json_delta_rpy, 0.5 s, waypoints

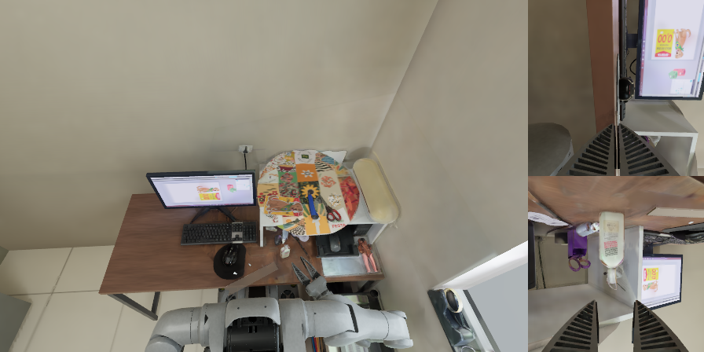R 329 -210 152, 86 50 -2, -50 86 0, 46. L 242 156 4, 97 -25 -6, 5 -1 100, 2. Camera -126 -26 1398, 63 -3 -77, -5 -100 -1

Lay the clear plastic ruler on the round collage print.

{"right": {"position": {"x": -0.3, "y": 0.1, "z": 0.0}, "rotation": {"roll": -0.1, "pitch": 0.0, "yaw": 0.0}, "grip": 0.40}, "left": {"position": {"x": 3.8, "y": -3.9, "z": 41.6}, "rotation": {"roll": -0.6, "pitch": -1.7, "yaw": -0.4}, "grip": 0.00}}
